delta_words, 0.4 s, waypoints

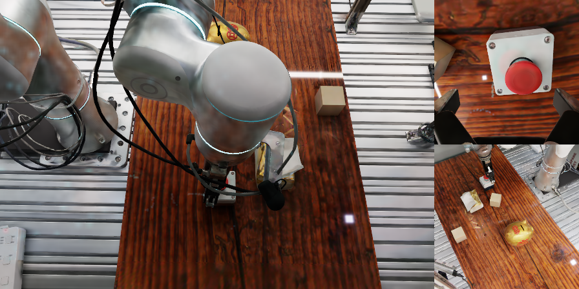R -11 714 219, -10 99 4, -12 3 -99, 93. Camera 803, 0 92 38, 100 0 0

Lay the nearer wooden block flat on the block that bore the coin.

R right 66 up 13 away 86 tipaway 5 cw 28 tipleft 18 open 1
